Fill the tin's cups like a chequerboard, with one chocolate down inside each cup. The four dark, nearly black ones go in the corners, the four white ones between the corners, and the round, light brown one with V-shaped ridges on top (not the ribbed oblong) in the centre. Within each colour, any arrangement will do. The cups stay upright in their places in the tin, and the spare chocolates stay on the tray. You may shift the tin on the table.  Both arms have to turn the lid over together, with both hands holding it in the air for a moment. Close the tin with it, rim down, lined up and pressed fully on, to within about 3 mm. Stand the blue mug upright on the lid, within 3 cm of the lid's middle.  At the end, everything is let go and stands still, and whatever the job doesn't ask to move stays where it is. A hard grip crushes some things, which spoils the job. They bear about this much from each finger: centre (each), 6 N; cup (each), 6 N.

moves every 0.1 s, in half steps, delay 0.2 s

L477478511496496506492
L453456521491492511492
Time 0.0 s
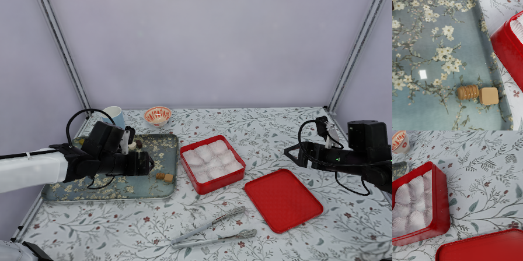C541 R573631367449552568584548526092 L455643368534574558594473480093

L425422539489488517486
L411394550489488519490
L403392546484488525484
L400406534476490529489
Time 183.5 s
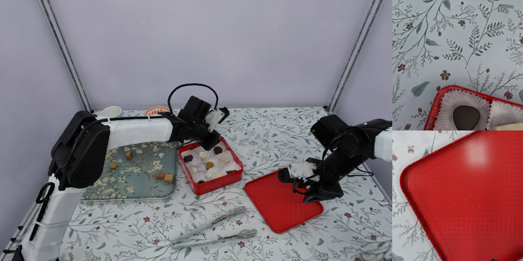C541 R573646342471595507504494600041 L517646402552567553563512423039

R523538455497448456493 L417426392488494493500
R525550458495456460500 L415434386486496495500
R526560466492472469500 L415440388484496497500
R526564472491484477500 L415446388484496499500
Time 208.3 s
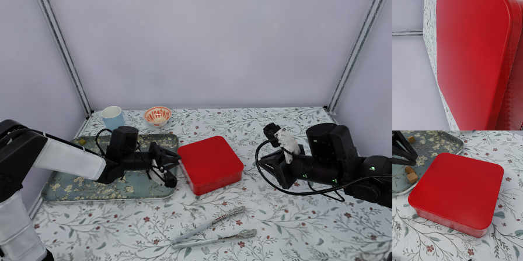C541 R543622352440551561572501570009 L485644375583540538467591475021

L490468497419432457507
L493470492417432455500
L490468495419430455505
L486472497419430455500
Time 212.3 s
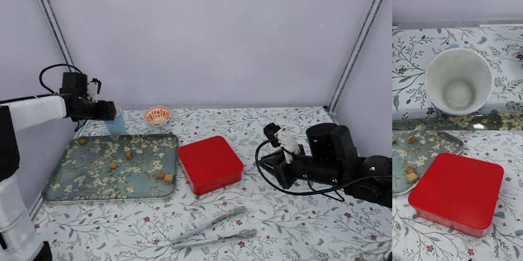C541 R543622352440551561572501570009 L412631424503566575600500496092

R442548558457500457500 L497536540502498498500
R442574560445500446500 L497534546
R451590547438500440500 L501522546508498499500
R457580539436500438500 L501508548510498499500
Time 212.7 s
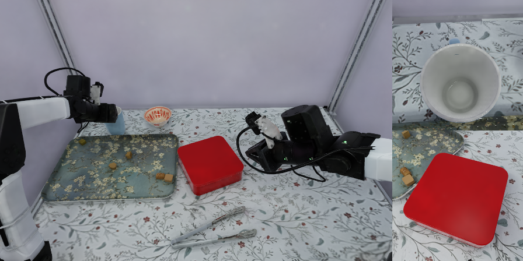C541 R534623362446563555572501569009 L412637426503569573600500496092

R462582532434500436500 L501504546512498499500
R469588522432498431500 L501504546510500499500
R490602497436498436495 L501510542510500499500
R510608477442498440495 L503510544508500499500
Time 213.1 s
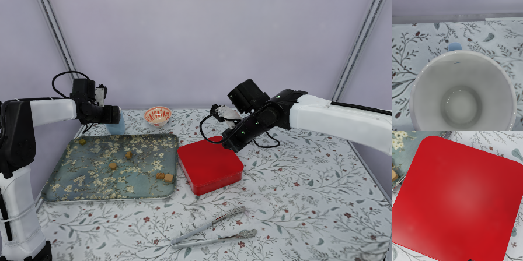C541 R520630377463585537573502569009 L412642432502568573600501496092

R533604448453498451500 L503510542508500499500
R540584442464498462500 L503508542508500499500
R540558442476498472500 L502500530508500499500
R529540456485498481500 L501494520508500499500
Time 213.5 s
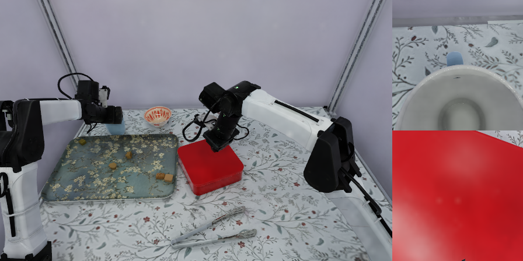C541 R515645383481597517573502568000 L412647437502568573600501496092

R522538463489498485500 L501488512508500499500
R516530471493498488500 L501484510508500499500
R507518478497498492500 L501484510508500499500
R505512482498498494500 L501486510508500499500
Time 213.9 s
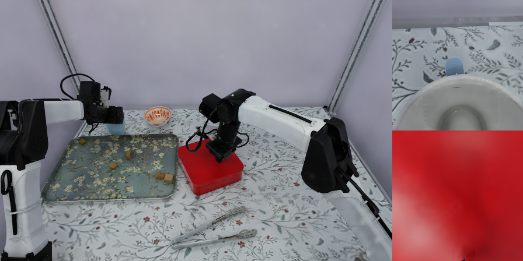C541 R519652378488599509573502568000 L412648439502568573600501496092

R505512482498498494500 L501486508506500498500
R507510478498498494500 L502490506
R507506478498498494500 L502494502502500498494
R509508479497498492500 L500496500502500498494
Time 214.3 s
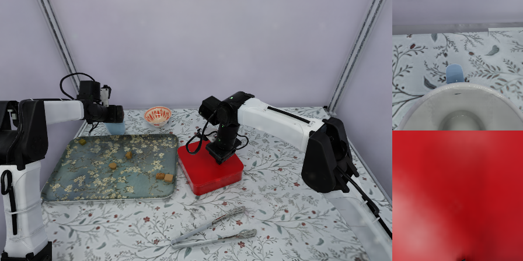C541 R518654379488599510573502568000 L412647440502566575600501496092

R509506479497498492500 L500496500502500498488
R509506479497498492500 L500498498500498498488
R509506479497498492500 L500500498500498500488
R509506479494498494500 L498500498498498500488
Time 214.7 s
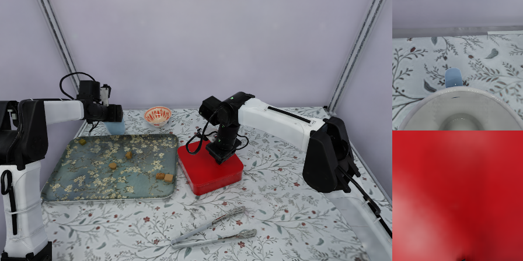C541 R518654379488599510573502568000 L412646440503565576600500496083

R509506483494498494500 L500500498498500500494
R509506485494498496500 L500502496498500500494
R509478485 L500500496498500500494
R509450487498500498500 L500500498498500500504
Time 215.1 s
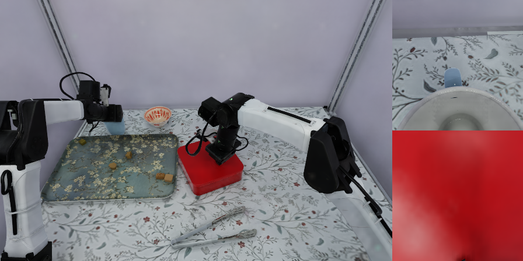C541 R518654378489599511573500569000 L412646440503565576600500496082

R509420487504500504500
R504398494513500513500
R523394479528500528500 L500476498
R540390465543500543500 L500452498
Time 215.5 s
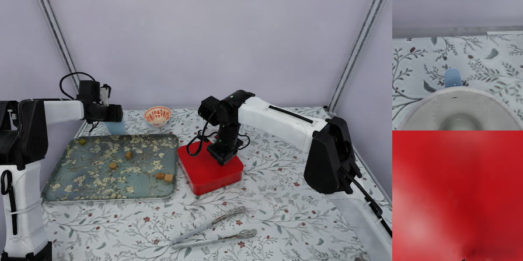C541 R520650375492599508572500569000 L412646440503565576600500496082

R551392455558500558500 L500428498
R527380480575502575500 L500406500
R512386497583502582500 L500384494508500499500
R512396501581502579500 L501366486512500499500
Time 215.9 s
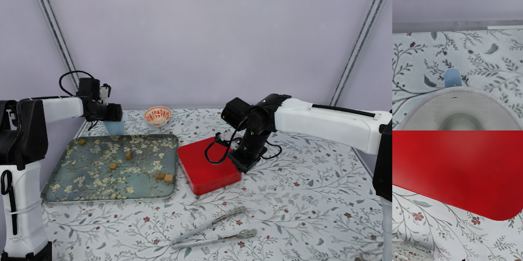C541 R534641360483597518572500569000 L412645439503569572600500496082

R510400505575502573500 L500352472514500499500
R508394507570502569500 L498338462518500499500
R499396516560502560500 L500340468522500499500
R497406518551502551500 L499348478524500498500
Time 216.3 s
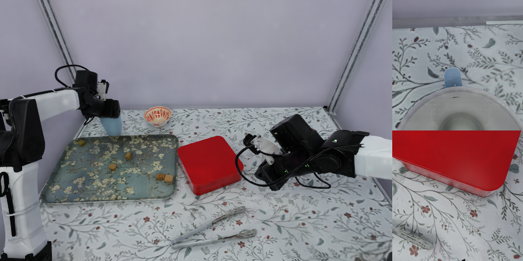C541 R543635350456578544572500570000 L412639435503573568600500496082

R488422525536502538500 L501380492524500498500
R484438527526502528500 L500410502520500499500
R482446531519502519500 L501424510520498499500
R486456529515502517500 L501424514522498499500
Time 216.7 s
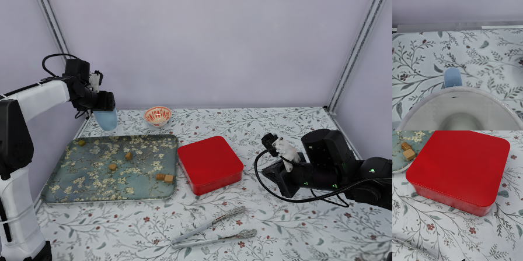C541 R545628348444561557571500570000 L412628430502572569600500496082

R488462525511502515500 L503420518524500498500
R490464525511502513500 L503420520524500498500
R491468521509502511500 L503420520524500498500
R491474517507502508500 L503428516522500499500
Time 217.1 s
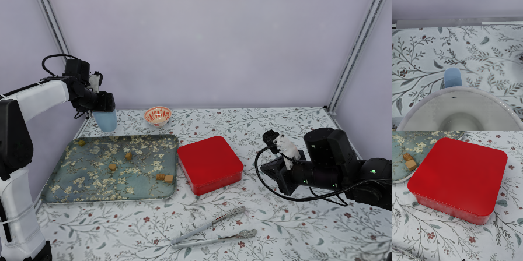C541 R544625349442556559572500570000 L412628429502573568600500496082

R491480511506500506500 L501446512518500499500
R493482508504500504500 L501474510510500499500
R496486504 L501502508
R498488502 L502516504
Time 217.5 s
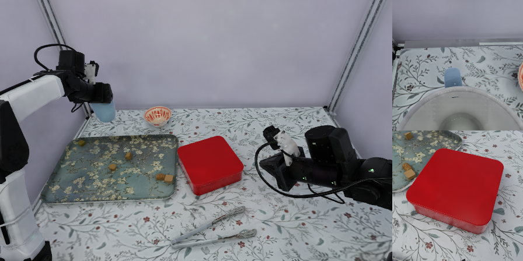C541 R543624351441552562572500569000 L412617431503566575600500496082

R498490502 L500522502
R500494500 L500522502
L500520502
L500520502
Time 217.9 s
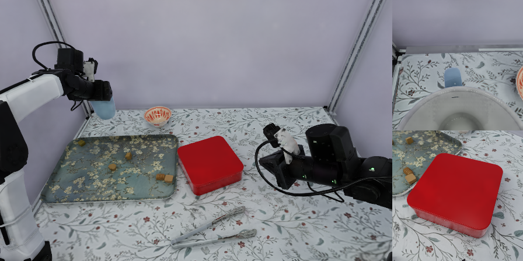C541 R543622352440551562572500569000 L412616431503564576600500497082

L500520502
L500520502
L500518502
L500514502
L500508500
